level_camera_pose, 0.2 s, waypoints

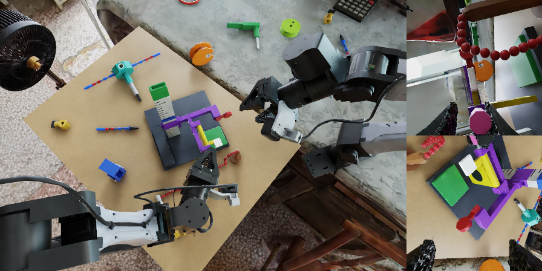R 105 543 274, -68 73 0, -72 -67 19, 60. L 4 617 194, 31 15 94, -26 96 -6, 24. Camera 709, -2 93 37, 100 2 0
R526636318432573500428433519060 L501654299531515594474596494024

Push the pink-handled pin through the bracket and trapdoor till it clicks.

R526627322428569496435435539060 L501655297521515597470595492025
